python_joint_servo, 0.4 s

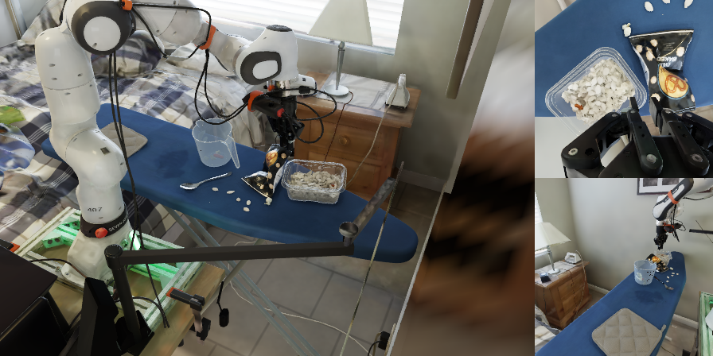R joints -21 0 -20 -127 -7 131 -12, 395 -367 144, -1 -9 -100, 41 91 -9, 22. Camera -690 -792 914, 72 32 -61, 41 -91 0
arm.servo_j([-0.371, -0.005, -0.349, -2.223, -0.117, 2.279, -0.214])
arm.gripper.move(0.022)

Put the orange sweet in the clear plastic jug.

arm.servo_j([-0.494, 0.280, -0.394, -1.935, -0.031, 2.306, -0.659])
